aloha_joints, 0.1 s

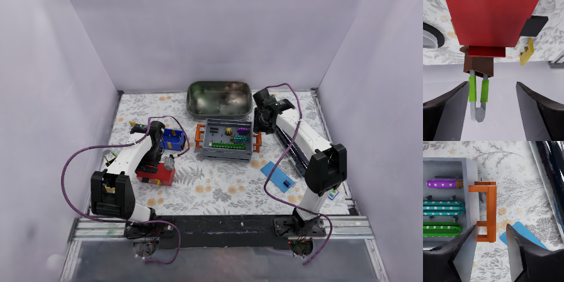R joints 23 101 91 -55 13 26, 372 -172 160, 47 -6 -88, -10 -99 1, 39. L joints -9 83 63 -73 -20 84, 235 358 129, 1 34 -94, -100 5 1, 62. Camera -196 38 975, 54 1 -84, 0 -100 -1
[-0.163, 1.441, 1.099, -1.274, -0.342, 1.463, 0.66, 0.404, 1.755, 1.586, -0.964, 0.233, 0.459, 0.42]

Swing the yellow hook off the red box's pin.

[-0.096, 1.422, 1.158, -1.336, -0.178, 1.311, 0.60, 0.404, 1.755, 1.586, -0.964, 0.233, 0.459, 0.42]
